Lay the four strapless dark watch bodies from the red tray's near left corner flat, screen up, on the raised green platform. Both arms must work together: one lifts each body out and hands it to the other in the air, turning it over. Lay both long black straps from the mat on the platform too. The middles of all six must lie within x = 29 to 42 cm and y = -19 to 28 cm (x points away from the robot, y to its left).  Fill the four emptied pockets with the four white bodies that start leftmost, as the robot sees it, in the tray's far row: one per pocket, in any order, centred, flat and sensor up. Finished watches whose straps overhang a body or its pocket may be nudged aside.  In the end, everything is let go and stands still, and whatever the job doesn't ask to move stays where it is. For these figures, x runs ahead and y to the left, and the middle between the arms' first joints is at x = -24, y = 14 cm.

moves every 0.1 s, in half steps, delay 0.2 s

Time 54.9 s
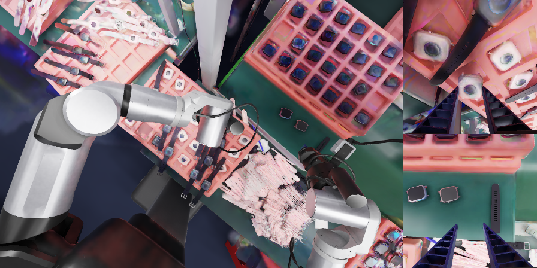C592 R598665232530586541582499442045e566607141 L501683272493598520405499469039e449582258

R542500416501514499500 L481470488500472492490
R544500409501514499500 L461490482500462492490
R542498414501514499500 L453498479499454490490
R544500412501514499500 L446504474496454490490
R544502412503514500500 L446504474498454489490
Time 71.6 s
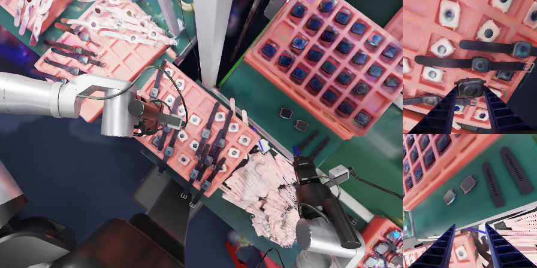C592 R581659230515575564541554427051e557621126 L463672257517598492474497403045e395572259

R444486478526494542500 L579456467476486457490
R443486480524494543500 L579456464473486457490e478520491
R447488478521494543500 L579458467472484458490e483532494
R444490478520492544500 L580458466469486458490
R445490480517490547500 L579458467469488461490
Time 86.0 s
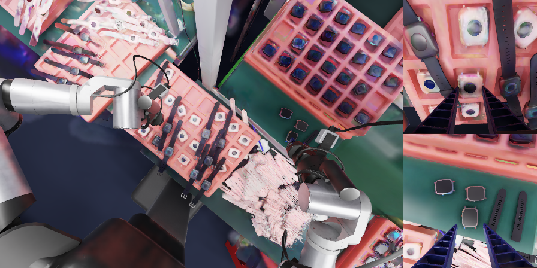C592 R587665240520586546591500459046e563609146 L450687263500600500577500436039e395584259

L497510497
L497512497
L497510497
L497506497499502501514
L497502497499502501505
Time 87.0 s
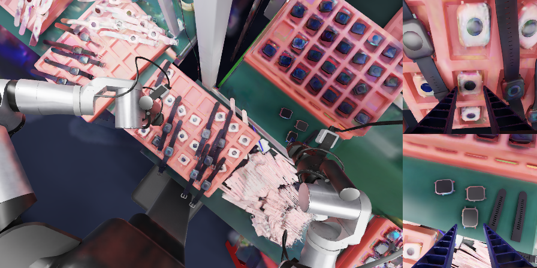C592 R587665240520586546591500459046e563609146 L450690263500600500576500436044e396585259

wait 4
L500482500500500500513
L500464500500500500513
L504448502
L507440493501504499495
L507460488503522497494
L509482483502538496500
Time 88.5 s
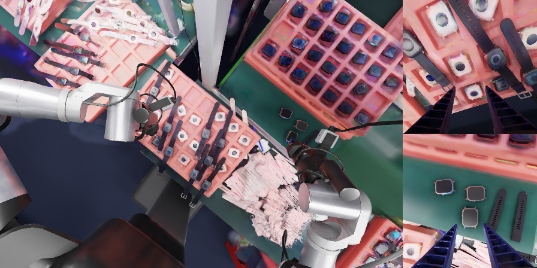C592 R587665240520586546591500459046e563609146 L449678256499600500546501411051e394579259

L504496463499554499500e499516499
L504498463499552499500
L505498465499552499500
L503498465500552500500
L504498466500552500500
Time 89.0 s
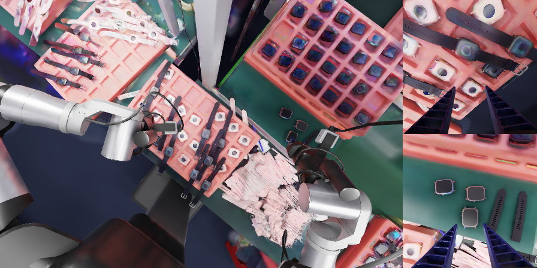C592 R587665240520586546591500459046e563609146 L450678248500600500498500400051e395581259

L504500466499552499500
L504500472499552499500
L504502477500546500500
L505502482501540499500
L503514480499524499500
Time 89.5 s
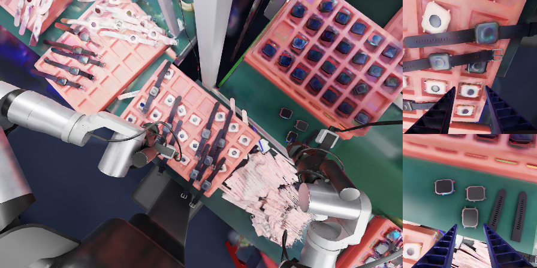C592 R587665240520586546591500459046e563609146 L450678240499600500451500413051e397583260

L502528479499506499500e503536494
L500520486e499528496
L500506494
L504498502
L504498502
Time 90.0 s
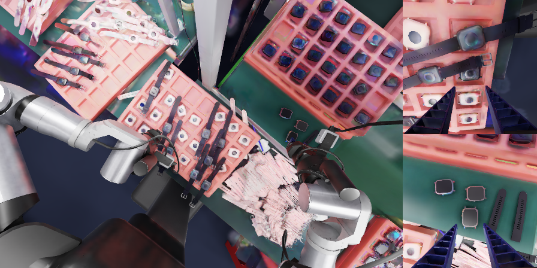C592 R587665240520586546591500459046e563609146 L450682236500600500439500421051e398587259

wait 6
L502504496500496500500
L503506494500490500500
L500514494500494500500
L499518499
L496518496
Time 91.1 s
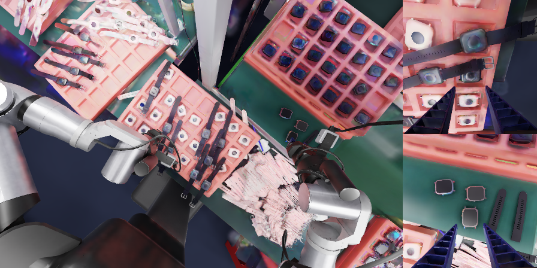C592 R587665240520586546591500459046e563609146 L452683236501600501442501418051e398588259

L497510497
L497510497
L497514497
L497514497
L499512496
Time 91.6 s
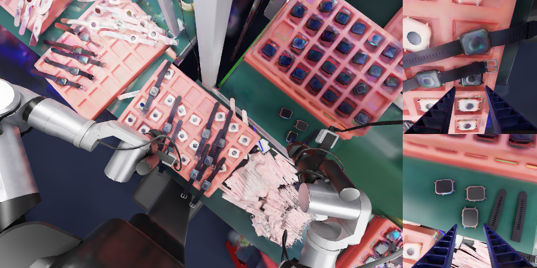C592 R587665240520586546591500459046e563609146 L452686236501600501443501418051e398590259

L499510496
L497510497
L499510499
L497512497
L497512497
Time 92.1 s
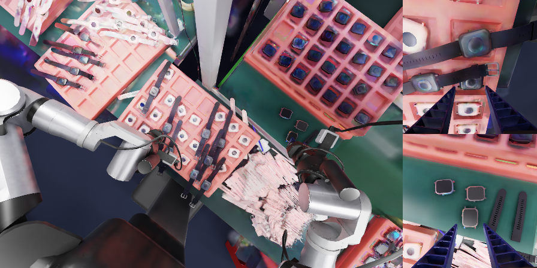C592 R587665240520586546591500459046e563609146 L452688236501600501443501418051e399592259

L497510497
L499510499
L497512497
L497512497
L499510496
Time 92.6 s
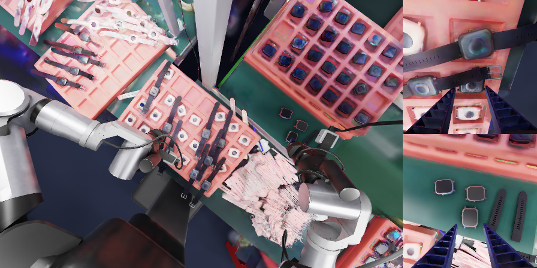C592 R587665240520586546591500459046e563609146 L452691236501600501443501418051e399593258

L499506499
L500504500500500500482
L500502500500500500482
L499502499499500501488
L499502499499500501488
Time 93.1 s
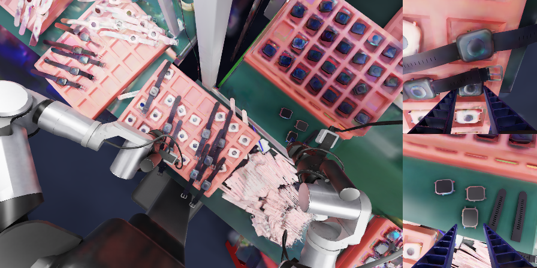C592 R587665240520586546591500459046e563609146 L451692236501600501443501418045e399594258

L499502499500500500488
hold
hold
hold
hold
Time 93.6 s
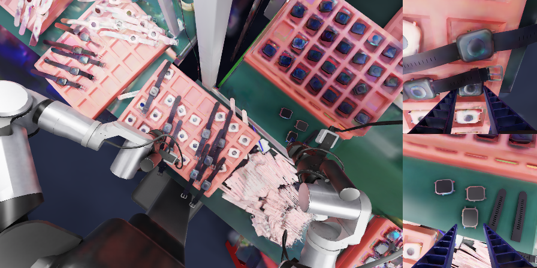C592 R587665240520586546591500459046e563609145 L451692236500600500443501418045e399594258

R489496497505504509507 L499486499
R479492492514508517507 L497470500
R468488486520510528500 L493450507
R458486482524512535500 L486440508
R455482479526514539500 L508436506499498493490
R453482479526514542500 L533436500495494486490
R455482479521514543500 L558446500487484471490
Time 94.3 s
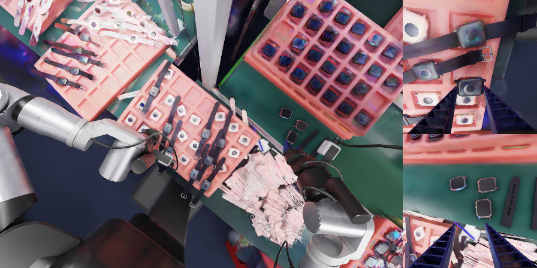C592 R578662236505581558584528454052e563614136 L449682236501600499444500417045e395586258

R454484477520514544500 L572456498481478463490
R455482479518512546500 L574460500479476463490
R454484477517510547500 L575460498476476462490
R455482479517508547500 L574460502474478464490
R454484477513506549500 L574462502473478465490
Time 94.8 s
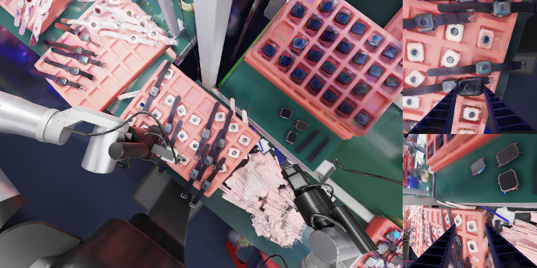C592 R565657231481565573558568455052e557621122 L466669235531594486459500409045e388575256

R457486477510506548500 L575462504473478465490e486512491
R455486476510504548500 L575462501470480465490e489524494
R455488476507502551500 L576462500466480466490
R457486477507500551500 L575464501467482468490
R457486477504498551500 L574462502467484468490
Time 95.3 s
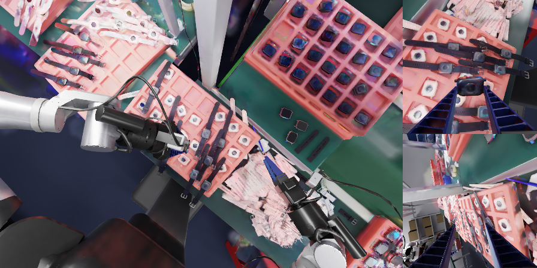C592 R552652225458542581518591462052e549628116 L487657234563572471474485405045e384577254

R455488476503496550500 L575462501464484468490
R457488480503494550500 L575466501461486468490
R457488483501492551500 L572470498460490469490
R461490490499490545500 L571484494472492479490
R462494495497490538500 L574494488485494490490e547574486
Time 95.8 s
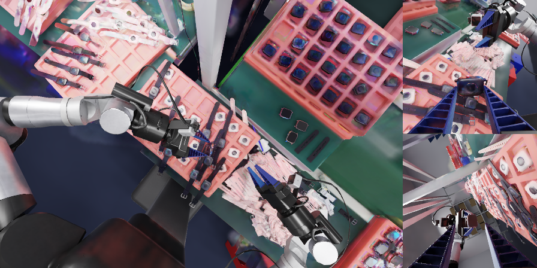C592 R539647219441514580476591466052e542633116 L508647232585537462477460411045e387596251

R451494521499494520500 L563500482495500494490e547554494
R441498542500498506500 L547502483
R448496544 L524504491
R462498538 L509500495
R469498534
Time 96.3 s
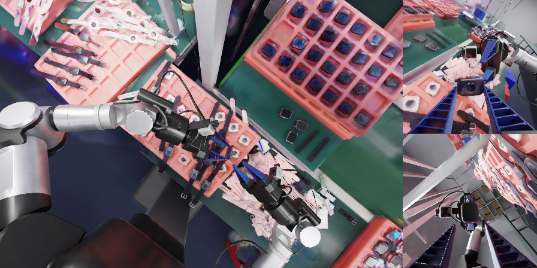C592 R527646223435502576459583463052e537636121 L523646229588526461477453415045e396611249

R472498532
R484500518500500500471
R494498505500500500471
R500500500500500500484
R500500500500500500487
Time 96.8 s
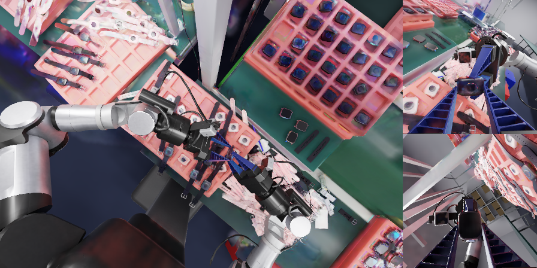C592 R521646230435502576459583463038e535637125 L523647229588526461476453415045e397611249

R499500501500500500487
R499500501500500500487
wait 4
L499500499500500500514
L499500499500500500514
L499500499500500500510
hold
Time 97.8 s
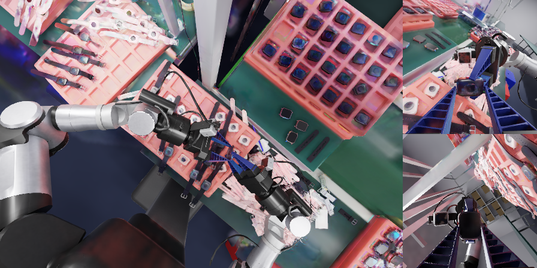C592 R521646230435502576459583463037e535638125 L523646229588526461476453415052e397611249

hold
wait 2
L481496509
L466490516
R517500486 L455490528501500501492
R532500473 L448492535503500503492
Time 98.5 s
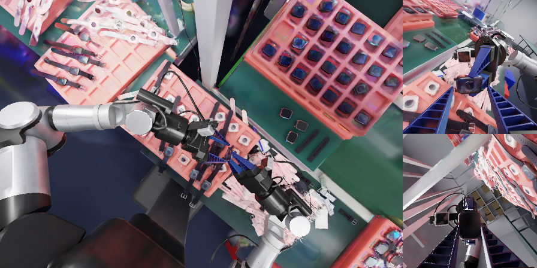C592 R521646230435502576459583463037e535637125 L521646229588526461476453415058e395610249

R539508483499504484490 L450506549515500513495
R538514497500508467490 L454518557526504522500e485452517
R542512513501510458490 L460520560529508525500e498454521
R543516523500510450490 L463520565528506524500
R542514527500508448490 L464524567529508525500
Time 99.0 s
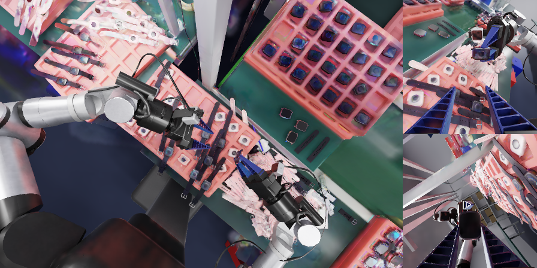C592 R529648228440512579471589464037e539635122 L508648241583542463480461410050e388601250

R539512527497504448490 L463526565527510526500
R539514527496502449490 L464524567527510526500
R539512530496500449490 L461526567527510526500
R539516530492498450490 L461524567525512526500
R539514530490496449490 L461524567523512528500
